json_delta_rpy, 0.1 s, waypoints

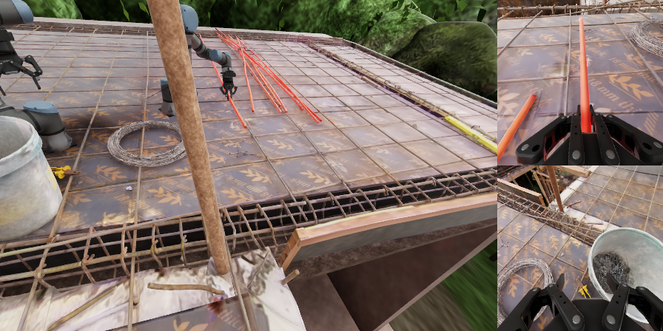R 371 -404 426, 49 2 -87, 0 -100 -2, 88. L 215 689 88, 54 -32 -78, -52 -86 0, 21. Camera 1401 -472 796, -49 61 -62, 72 68 10

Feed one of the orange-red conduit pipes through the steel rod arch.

{"left": {"position": {"x": 21.8, "y": -18.1, "z": 0.0}, "rotation": {"roll": 0.0, "pitch": -0.1, "yaw": 0.5}, "grip": 0.00}}
